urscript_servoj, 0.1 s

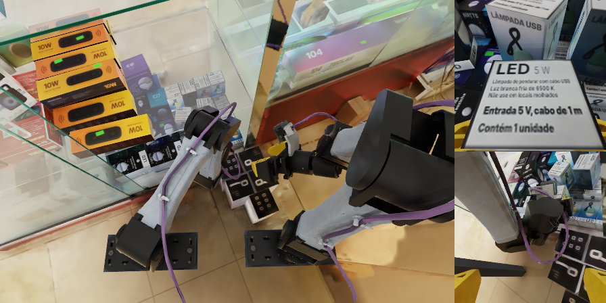R joints -26 103 29 -22 -56 -60, 226 -119 476, 32 77 -55, 61 -61 -51, 85. L joints -29 178 64 71 -48 -35, 383 85 235, 79 40 -46, 46 -89 0, 57. Camera 8 -5 1116, 35 -2 -94, -3 -100 1
servoj([-0.4585, 1.7932, 0.4999, -0.3916, -0.9858, -1.0548]) # right
rq_move(23) # right
servoj([-0.5089, 3.1126, 1.1121, 1.2373, -0.8316, -0.6096]) # left
rq_move(98) # left

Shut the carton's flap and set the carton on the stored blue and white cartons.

rq_move(20) # right
servoj([-0.4984, 3.1193, 1.1233, 1.2459, -0.8767, -0.6069]) # left
rq_move(107) # left
